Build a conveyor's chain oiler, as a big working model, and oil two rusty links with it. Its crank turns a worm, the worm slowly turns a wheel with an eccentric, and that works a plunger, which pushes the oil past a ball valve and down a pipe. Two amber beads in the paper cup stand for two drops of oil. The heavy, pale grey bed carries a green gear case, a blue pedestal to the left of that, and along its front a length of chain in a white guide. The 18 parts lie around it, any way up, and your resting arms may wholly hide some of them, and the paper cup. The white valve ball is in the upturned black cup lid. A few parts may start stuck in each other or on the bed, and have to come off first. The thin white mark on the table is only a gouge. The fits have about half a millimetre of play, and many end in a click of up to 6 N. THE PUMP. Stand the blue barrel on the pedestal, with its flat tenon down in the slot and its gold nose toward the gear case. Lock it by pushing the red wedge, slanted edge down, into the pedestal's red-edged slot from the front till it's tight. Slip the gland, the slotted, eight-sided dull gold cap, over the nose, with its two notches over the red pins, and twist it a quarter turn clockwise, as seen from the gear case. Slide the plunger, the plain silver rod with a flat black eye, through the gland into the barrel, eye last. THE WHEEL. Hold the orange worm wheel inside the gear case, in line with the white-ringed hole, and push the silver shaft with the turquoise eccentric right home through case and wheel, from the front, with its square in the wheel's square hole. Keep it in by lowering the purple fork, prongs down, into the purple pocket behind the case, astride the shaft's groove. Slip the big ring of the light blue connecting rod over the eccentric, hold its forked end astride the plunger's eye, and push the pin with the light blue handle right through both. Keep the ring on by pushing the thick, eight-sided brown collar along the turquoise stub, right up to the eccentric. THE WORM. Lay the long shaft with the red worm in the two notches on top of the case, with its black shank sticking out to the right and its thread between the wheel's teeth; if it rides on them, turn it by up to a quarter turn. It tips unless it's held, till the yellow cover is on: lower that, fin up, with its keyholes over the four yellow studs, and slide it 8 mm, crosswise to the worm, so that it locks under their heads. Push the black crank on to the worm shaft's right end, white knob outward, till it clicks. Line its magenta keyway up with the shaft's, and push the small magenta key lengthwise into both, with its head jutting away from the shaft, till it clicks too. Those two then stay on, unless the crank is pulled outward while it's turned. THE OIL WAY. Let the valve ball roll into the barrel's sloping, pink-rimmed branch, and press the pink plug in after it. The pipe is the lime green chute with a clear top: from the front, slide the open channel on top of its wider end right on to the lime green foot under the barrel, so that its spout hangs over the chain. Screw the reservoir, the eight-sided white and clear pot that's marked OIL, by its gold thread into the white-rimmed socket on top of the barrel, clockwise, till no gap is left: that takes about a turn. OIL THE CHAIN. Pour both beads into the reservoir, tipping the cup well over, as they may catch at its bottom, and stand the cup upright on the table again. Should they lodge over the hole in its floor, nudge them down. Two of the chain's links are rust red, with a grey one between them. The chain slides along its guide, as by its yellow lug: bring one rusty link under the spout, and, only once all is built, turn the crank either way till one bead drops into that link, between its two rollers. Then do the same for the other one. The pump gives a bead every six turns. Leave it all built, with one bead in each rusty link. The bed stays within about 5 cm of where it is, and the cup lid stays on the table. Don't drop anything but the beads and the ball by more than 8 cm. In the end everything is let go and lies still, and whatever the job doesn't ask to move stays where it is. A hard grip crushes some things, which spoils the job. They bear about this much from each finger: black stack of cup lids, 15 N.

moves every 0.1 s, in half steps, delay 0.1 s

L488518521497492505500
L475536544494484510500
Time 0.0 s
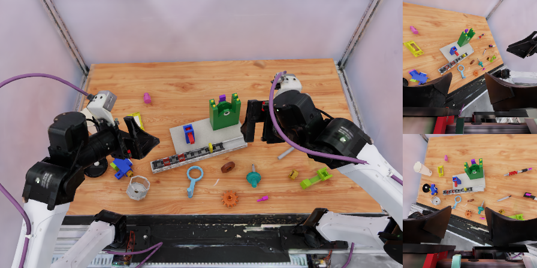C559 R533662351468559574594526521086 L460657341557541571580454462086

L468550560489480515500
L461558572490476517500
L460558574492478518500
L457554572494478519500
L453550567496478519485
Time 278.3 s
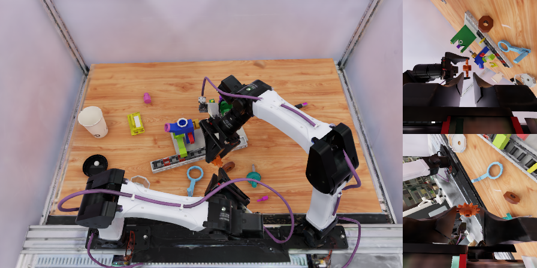C559 R502695343436570470551569552059 L508693330515553583436570467024

L499494502
hold
hold
hold
hold
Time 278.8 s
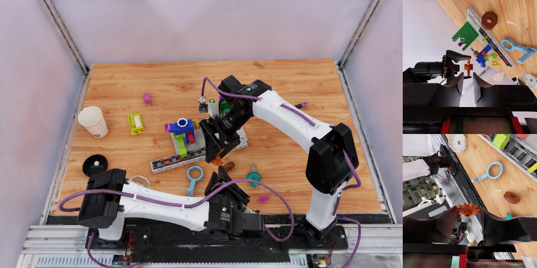C559 R502695343436570470551569552059 L508693331515550585436571470024

L501504507498504499500
L503510515
L501510514497504498500
L504508518496504495500
L506504515495506493500
L506504515495506493500
L506502515493506492500
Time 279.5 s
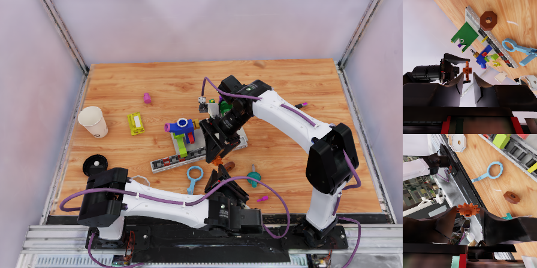C559 R502695343436570470551569552059 L508696334514549586434569471024

L508500514492508491500
L508504514492508491500
L508504509492508491500
L510500503492506491500
L510498499492506491500
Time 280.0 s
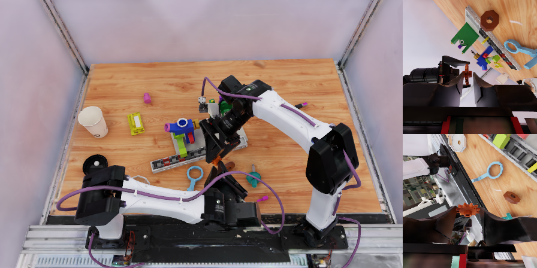C559 R502695343436570470551569552059 L508697337516549586433569473024

L506496497492504491500
L504496498493504492500
L504496498493504492500
L504496498493502492500
L503498499495502493500
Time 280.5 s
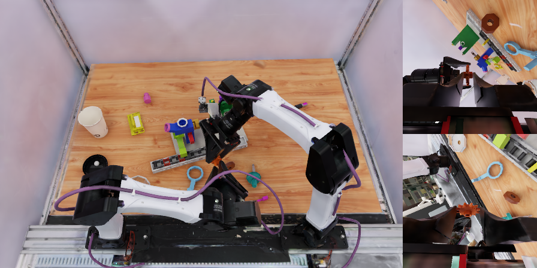C559 R502695343436570470551569552059 L509697337518550584434570473024

hold
hold
hold
L500504504
L500506509
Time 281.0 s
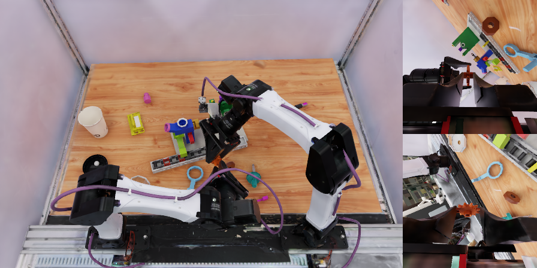C559 R502695343436570470551569552059 L509697337520552583436571471024

L501508514
L503508515
L505506512
L504504505
L503502502
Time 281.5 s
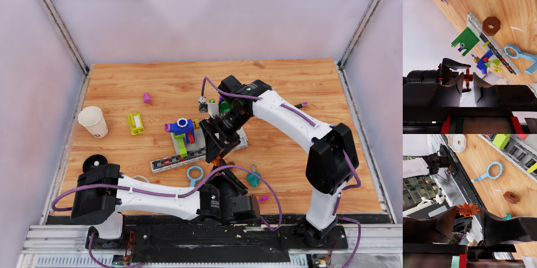C559 R502695343436571470551568552059 L509698339520552583436571471024

hold
L500504500501500503476
L500504500501500503476
L500502500501500503485
L500502500501500503493
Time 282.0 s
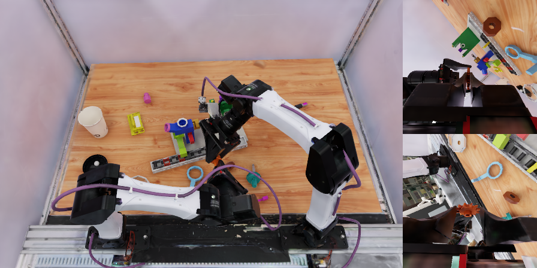C559 R502695343436571470551568552059 L510698340520552583436571472008

L500504500501500503493
L500502500501498503493
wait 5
R499500497498502499515
R499500497498502499515
R499500497498502499514
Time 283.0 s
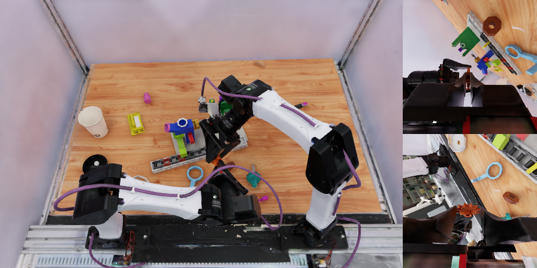C559 R502695344436571470551568553065 L510698340519551584435570472008

hold
L504494500499500493493
L504492500499502493493
L504492500499502493493
R517484507 L504492500499502493493
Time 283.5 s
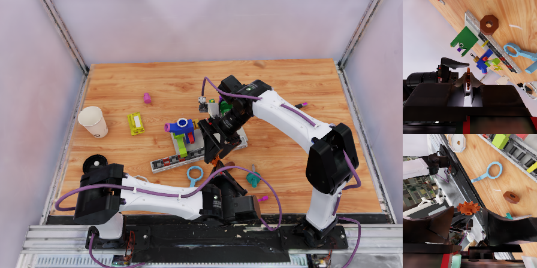C559 R502695343436571470552568552073 L509699340518552584433569471008

R532470516 L504494500501502494493
R544454520 L503494499
R550444526 L500494500
R537462512 L496498500
R523482499500494500500 L496502500
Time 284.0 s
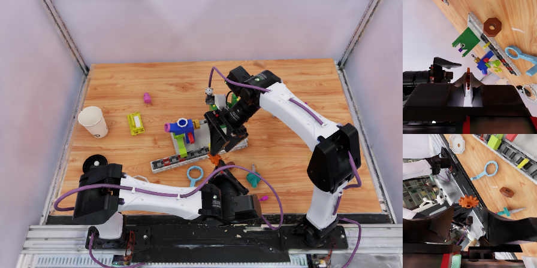C559 R507689347435571473553568551073 L510698340520551584436572472008

R511498493497492501500 L494506499
R503500495497494501500 L496508500
R501500498499494502500 L496506500
L497504501
L497504501
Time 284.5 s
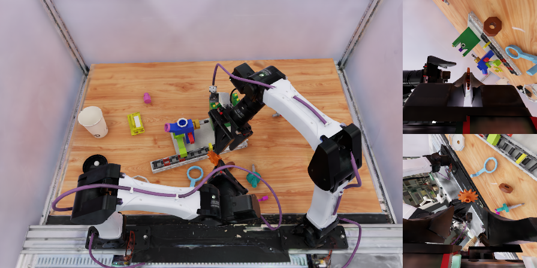C559 R510687347436572471553568551073 L510698340520551584436571472008

hold
hold
R498496499
hold
hold
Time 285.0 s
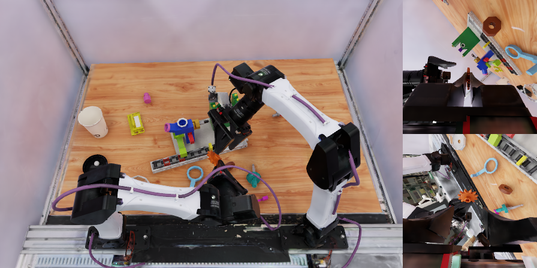C559 R510687347436571471551568552073 L510698340520551584436571472008

hold
hold
R523490513510508510500
R547482527520514521500
R570476535530518528500
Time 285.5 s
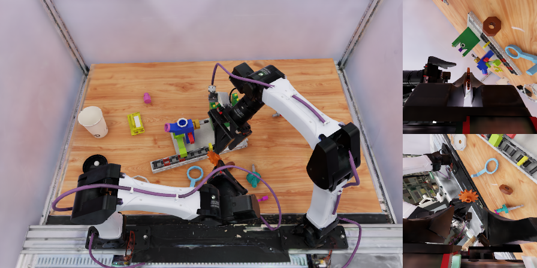C559 R510687348435570471551569552073 L510698340520551584436571472008

R582468535541520533500
R573468530548516534513
R570476523549514532513
R566484521551514529510
R566490521552514525500
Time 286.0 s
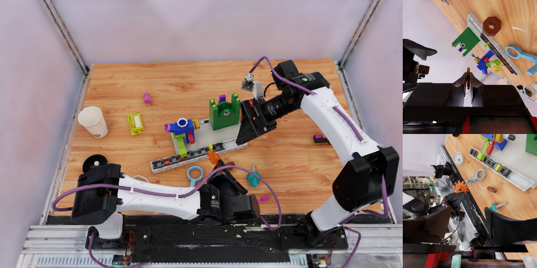C559 R526682353421561496548566558085 L510698340520551584436571472008

R565494516554514522500
R562494512555512520500
R554498510553510516500 L510482519490496497493
R545500509549508511500 L519462540481494494493
R537504507543508508500 L529442558473492491493
